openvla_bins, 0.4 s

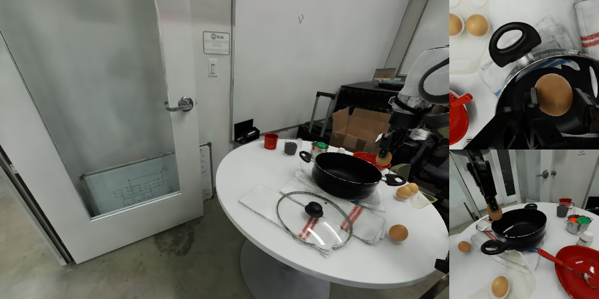R 589 19 653, -3 89 46, -91 17 -37, 37. Camera 516, 1 -89 -46

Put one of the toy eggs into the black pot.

99 150 147 128 128 128 1
